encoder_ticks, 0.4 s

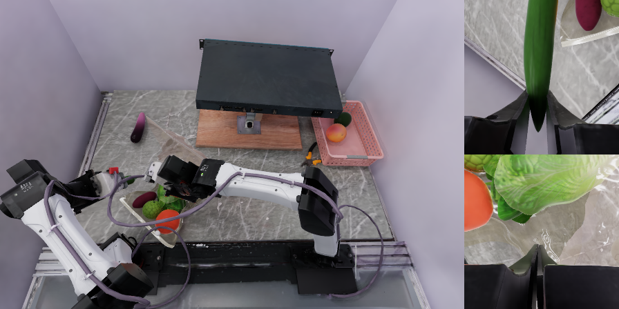R joints 70 113 94 -40 6 -9, 182 131 121, 28 46 -84, 95 -26 18, 0. L joints 45 50 59 -84 32 109, 153 373 198, 54 -21 -82, -81 -41 -42, 17. Camera -122 8 855, 52 -3 -86, -2 -100 2
2847,3331,3122,1593,2121,1947,0,2562,2612,2724,1087,2410,3293,17

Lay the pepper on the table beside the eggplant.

2852,3322,3131,1606,2122,1945,0,2302,2880,2773,1416,2420,2732,0
